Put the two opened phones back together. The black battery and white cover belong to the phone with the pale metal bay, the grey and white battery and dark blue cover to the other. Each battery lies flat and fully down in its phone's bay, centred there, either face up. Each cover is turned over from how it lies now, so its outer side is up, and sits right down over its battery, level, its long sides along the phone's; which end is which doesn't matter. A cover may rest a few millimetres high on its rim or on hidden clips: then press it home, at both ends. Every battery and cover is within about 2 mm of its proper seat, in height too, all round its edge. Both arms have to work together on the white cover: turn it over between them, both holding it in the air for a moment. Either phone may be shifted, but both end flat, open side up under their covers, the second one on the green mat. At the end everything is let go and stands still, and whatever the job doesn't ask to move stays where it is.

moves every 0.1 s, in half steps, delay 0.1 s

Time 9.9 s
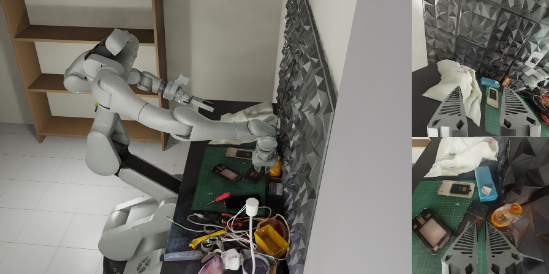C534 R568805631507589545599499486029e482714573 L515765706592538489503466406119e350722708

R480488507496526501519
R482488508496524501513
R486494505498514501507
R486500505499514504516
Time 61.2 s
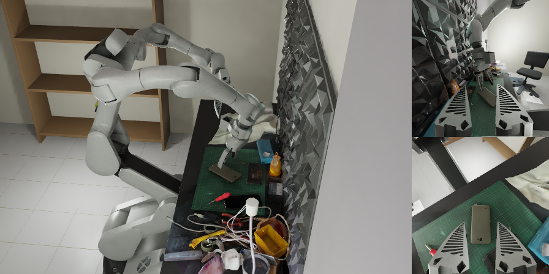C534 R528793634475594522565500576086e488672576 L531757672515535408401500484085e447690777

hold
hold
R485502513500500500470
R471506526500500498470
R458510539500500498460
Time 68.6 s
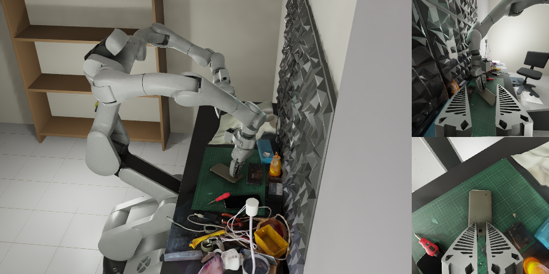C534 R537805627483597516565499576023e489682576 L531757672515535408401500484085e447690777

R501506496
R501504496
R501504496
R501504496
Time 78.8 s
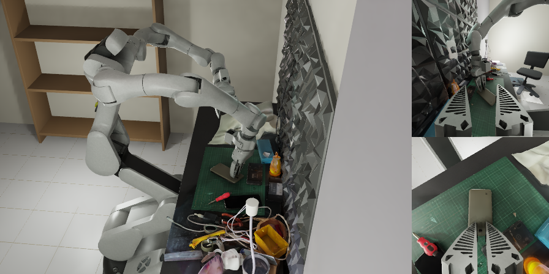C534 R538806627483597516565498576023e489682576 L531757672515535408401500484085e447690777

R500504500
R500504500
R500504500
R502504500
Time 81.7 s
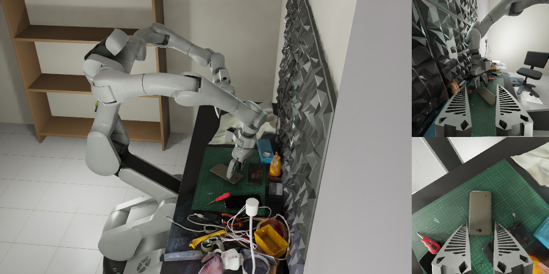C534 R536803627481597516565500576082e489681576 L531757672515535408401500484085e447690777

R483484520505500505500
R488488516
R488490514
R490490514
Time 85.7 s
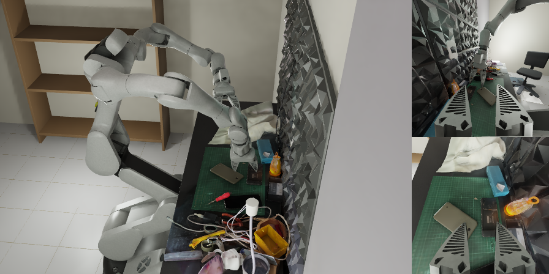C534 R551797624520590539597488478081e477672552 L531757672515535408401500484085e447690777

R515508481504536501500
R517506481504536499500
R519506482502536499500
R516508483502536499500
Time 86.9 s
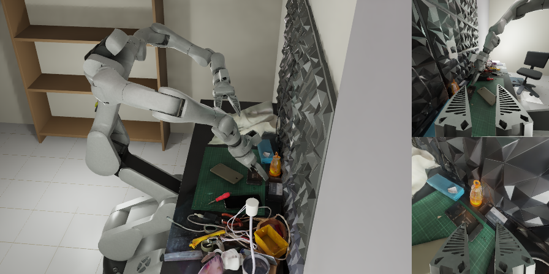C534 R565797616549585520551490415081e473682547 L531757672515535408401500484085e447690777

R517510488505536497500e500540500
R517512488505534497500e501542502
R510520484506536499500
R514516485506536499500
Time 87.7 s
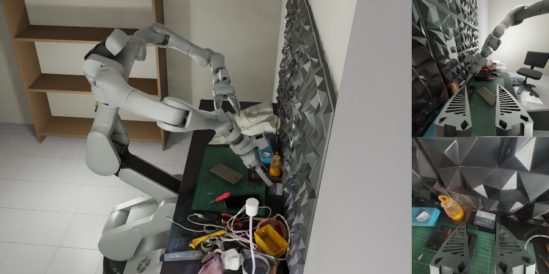C534 R573799611557582499503497400081e476693551 L531757672515535408401500484085e447690777

R506512493500518498500
R506512493502516500500
R507512496502516500500
R506510491502516500500
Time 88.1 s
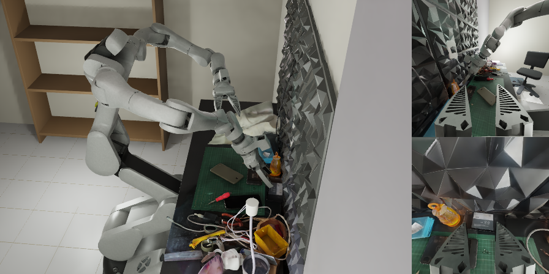C534 R575800610557582494491498400081e478695554 L531757672515535408401500484085e447690777

R503510495502514500500e512494517
R506510493500514498500e514488518
R511498498499508498500
R506496499
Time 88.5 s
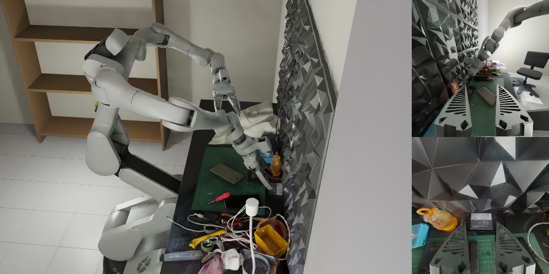C534 R576801610556582490483500401081e479695556 L531757672515535408401500484085e447690777

R501500496
R499502496
R497502495
R499502496
R499502496
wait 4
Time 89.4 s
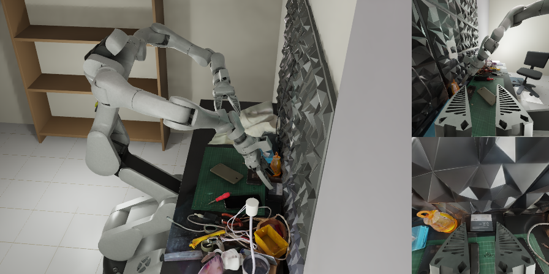C534 R576801609556582489482499402081e480695557 L531757672515535408401500484085e447690777

R509508498
R520516495500500498500
R521522497
R515524499
R512520501e507496512
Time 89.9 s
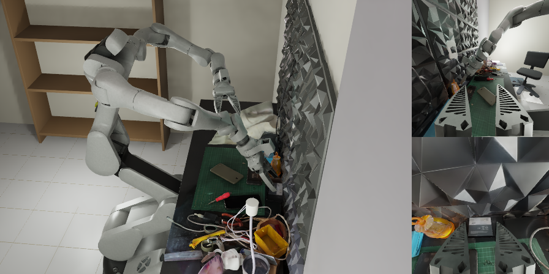C534 R580804608557581489481499402081e481696559 L531757672515535408401500484085e447690777

R508516502e508490510
R513502505
R511502507
R503510503
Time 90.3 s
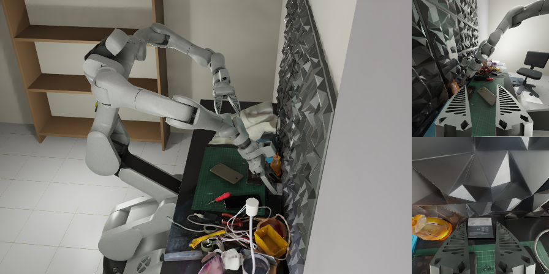C534 R582806607557581489482499402081e482696560 L531757672515535408401500484085e447690777

R501514504
R499512504
R501510504e503492505
R501508504e503490503
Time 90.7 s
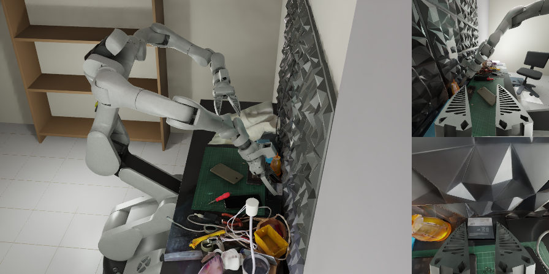C534 R581809607556582489482499402081e482697561 L531757672515535408401500484085e447690777

R505498505
R503498505
R503498505
R503500505502498499482
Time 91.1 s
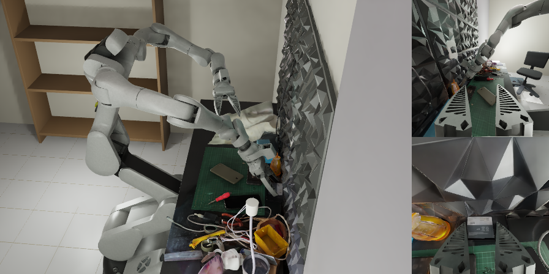C534 R581809607557582489482499402081e482696562 L531757672515535408401500484085e447690777

R503500505502498499482
R500500498500500500492
R500500500500500500492
R500500500500500500492
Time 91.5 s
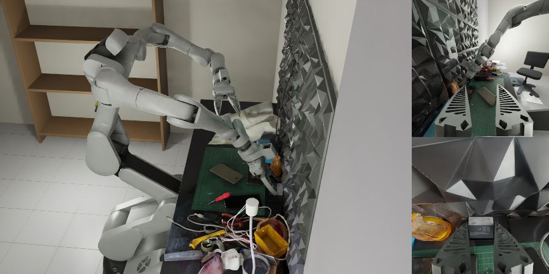C534 R581809608557581490483500402071e482695561 L531757672515535408401500484085e447690777

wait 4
R500494500
R500488500
R486472507501500502490
R474462514501498504490
R459464525501498506490
R446470534502498509490
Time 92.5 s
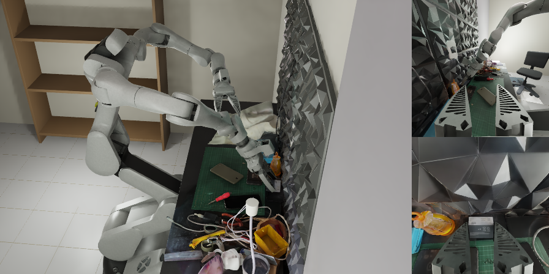C534 R576804610555583490483499401071e482691560 L531757672515535408401500484085e447690777

R453478532502498507490
R458486535502498507490e506468508
R455492542502498509490e511468515
R462488546502496507490
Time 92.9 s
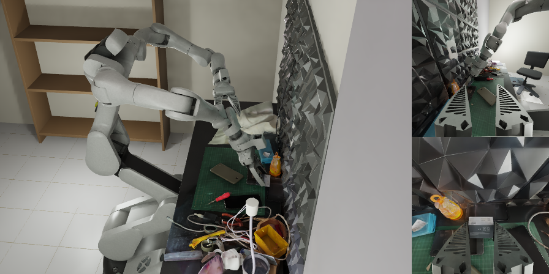C534 R566802617549587492485499401071e482687560 L531757672515535408401500484085e447690777

R469496542501496504490
R476502537501498504490
R480506532e512482526
R482508524501500504490e513478524
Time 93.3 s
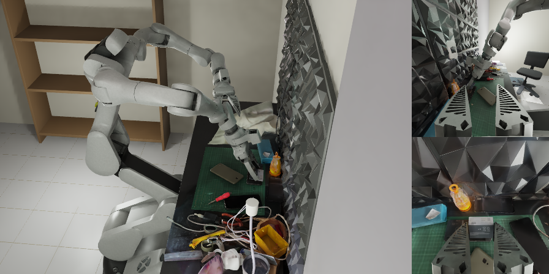C534 R560803623546589493486499401071e484685563 L531757672515535408401500484085e447690777

R492498525
R495496521501498502490
R494500515
R495502513
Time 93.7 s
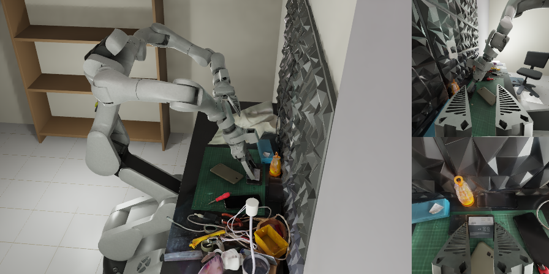C534 R558803627545589494487499401071e486683566 L531757672515535408401500484085e447690777

R493504513e505490512
R493504513e505488514
R497500514501498502490
R497500512
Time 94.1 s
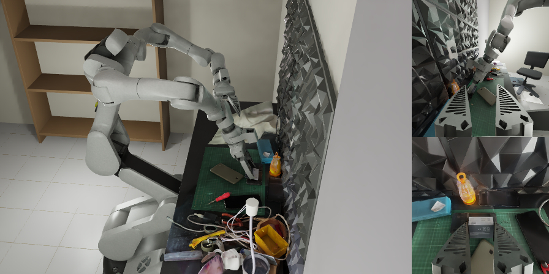C534 R557804629544590494487500401071e486682567 L531757672515535408401500484085e447690777

R499500506
R499500506
R499498506
R499498506
R499498504
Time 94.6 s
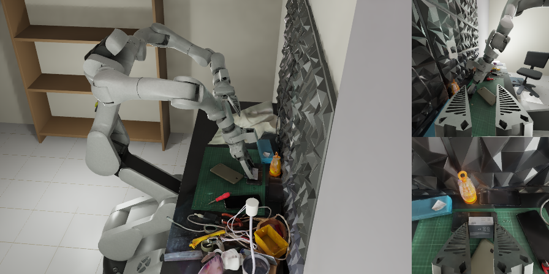C534 R556804629543590494487500401071e487682568 L531757672515535408401500484085e447690777

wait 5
R506504501
R510508502
R508508502
R502510500
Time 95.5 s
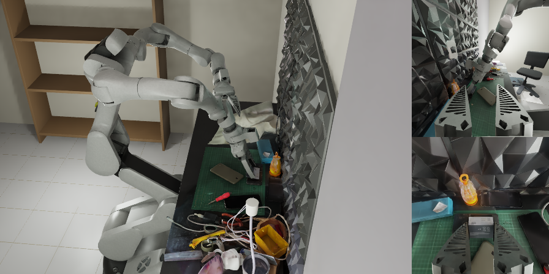C534 R558804629544590494488500401071e487682569 L531757672515535408401500484085e447690777

R504512501
R506512501498502500490
R502510500
R500510498
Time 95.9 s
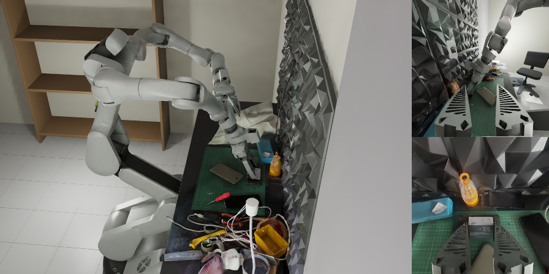C534 R559805630544590494488500401071e487683570 L531757672515535408401500484085e447690777

R503510495
R503508497
R501506496
R499506498
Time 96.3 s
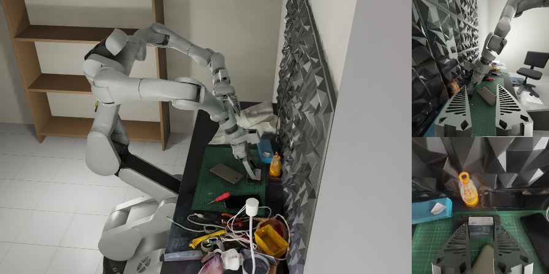C534 R560806630544590494487499401071e487684570 L531757672515535408401500484085e447690777

R499506498
R499504498
R499504496
R499506496
R499504498
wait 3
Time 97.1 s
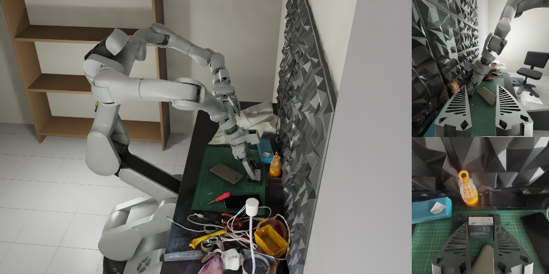C534 R560806630544590494487500401071e487684570 L531757672515535408401500484085e447690777

R502500499
R505500497
R505502497
R505502497
R504502499
R502502500
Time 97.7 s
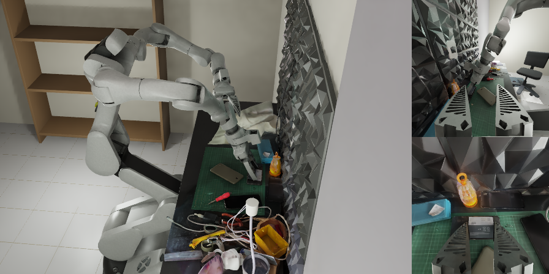C534 R561806629544590493486499401071e488684570 L531757672515535408401500484085e447690777

hold
hold
hold
hold
R500502500500498500514
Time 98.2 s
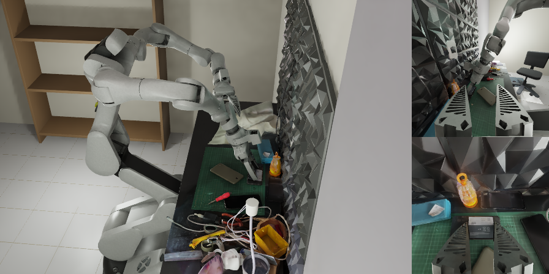C534 R561806629544590493487499401071e488685571 L531757672515535408401500484085e447690777

R500502500500498500510
R500500498500500500507
hold
hold
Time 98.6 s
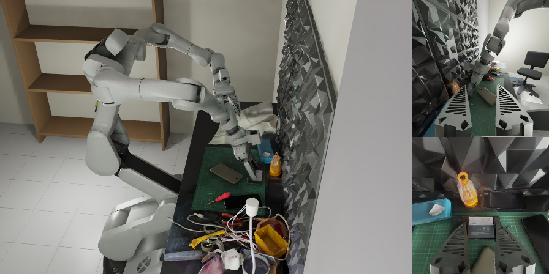C534 R561807629544590494487499401080e487684570 L531757672515535408401500484085e447690777

hold
R500490498
R500482500
R500476502
R500474500
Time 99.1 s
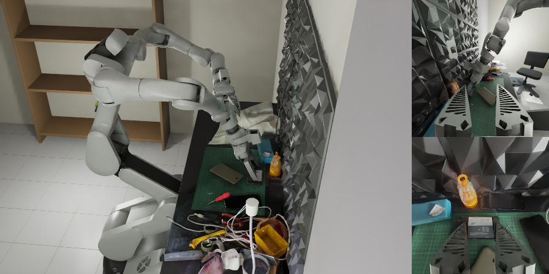C534 R561805629544590494487499401080e487683570 L531757672515535408401500484085e447690777

R500482500
R500490502
R500494502
R500496502
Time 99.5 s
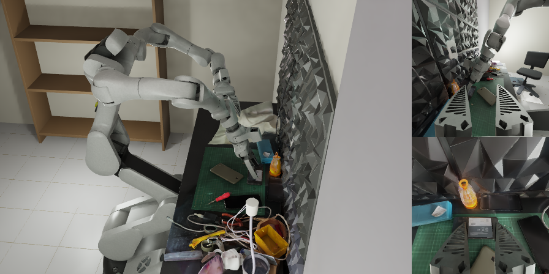C534 R561803629544590494487499401080e487682569 L531757672515535408401500484085e447690777

R500496502
R499496504
hold
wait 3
R501494494500500500480
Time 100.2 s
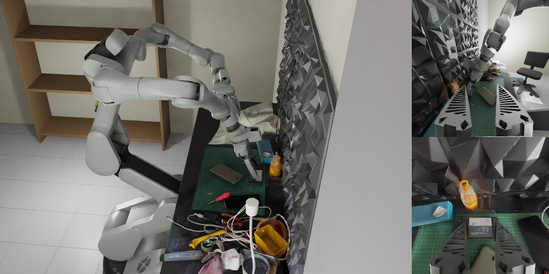C534 R561802629544590494487499401080e487681569 L531757672515535408401500484085e447690777

R503486486500500498480
R509478461499502496460
R517474440499502494465
R518478453499502494482
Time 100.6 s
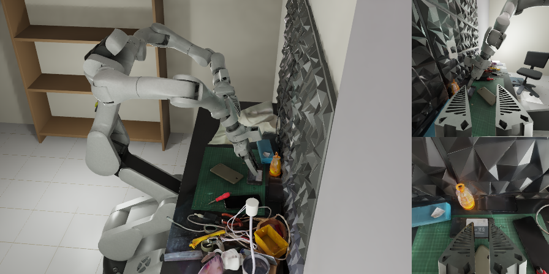C534 R562799623545589493487499401020e485679565 L531757672515535408401500484085e447690777

R518486451500502492500
R521492437500502492500
R522492435500504492500
R522494435500504492500
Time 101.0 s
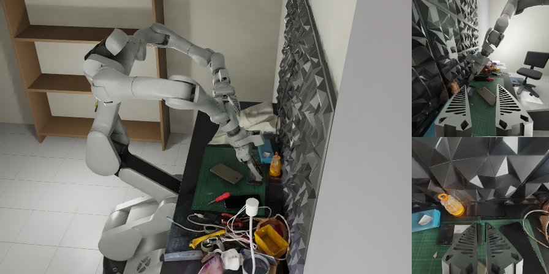C534 R565797612549587492485499401021e482677559 L531757672515535408401500484085e447690777

R523500431500504492500
R522502435500504492500
R520506445500502492500
R515508454499502494500
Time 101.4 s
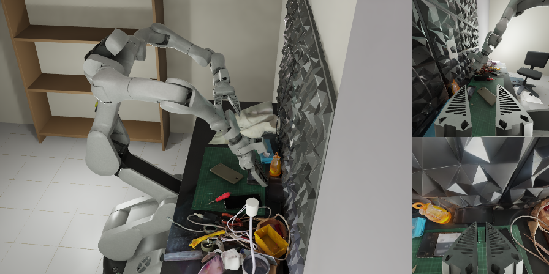C534 R569798599553584490483499401021e478677553 L531757672515535408401500484085e447690777

R511508464
R511508470499502496500
R511508474
R507508479501500496500
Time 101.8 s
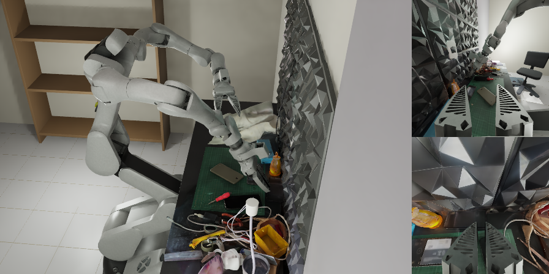C534 R571799593555583489482499402021e476677551 L531757672515535408401500484085e447690777

R504508483
R503508486
R503508488
R503508486499500498500
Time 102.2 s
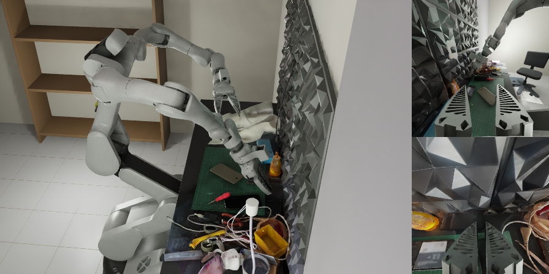C534 R571799591556582490482500402021e475678550 L531757672515535408401500484085e447690777

R503510486
R503510488
R502506492
R501504496
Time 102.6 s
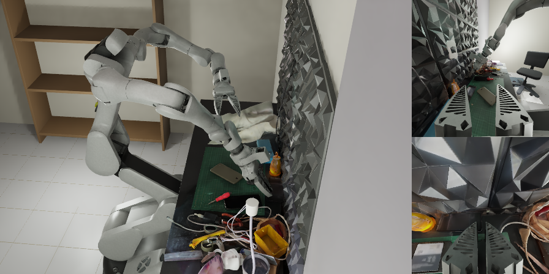C534 R572800589556582489482499402021e475679549 L531757672515535408401500484085e447690777

R501504496
R501504496
R501504496
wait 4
R509506498500502498496
R515514496
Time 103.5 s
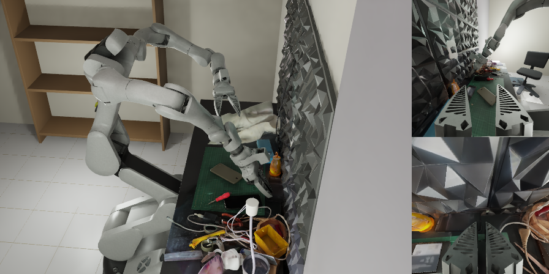C534 R572801588557582489481499402020e475680549 L531757672515535408401500484085e447690777

R521520497
R525522500
R518524500
R512526501
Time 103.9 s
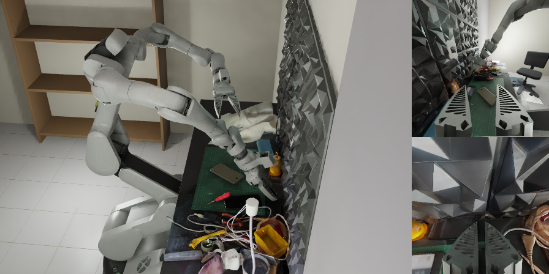C534 R578805586558581488481499402017e477683551 L531757672515535408401500484085e447690777

R505524505
R498522508
R496514507
R497508505
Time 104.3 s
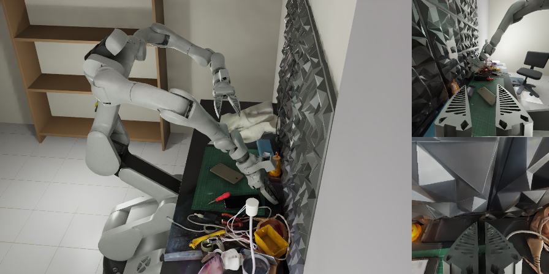C534 R578809586557581488481499402017e478685552 L531757672515535408401500484085e447690777

R499504506
R499504506
R497504505
R497502505
R497502505501500502483
R497502505501500502483
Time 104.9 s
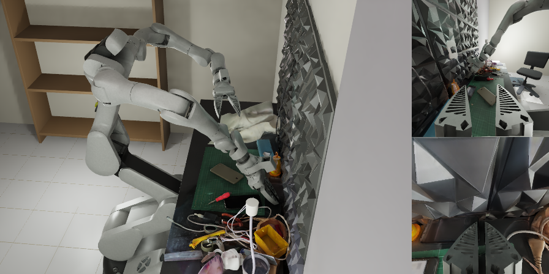C534 R579809586557581488481499402002e478686553 L531757672515535408401500484085e447690777

R495502505
R497502505
R497502503
hold
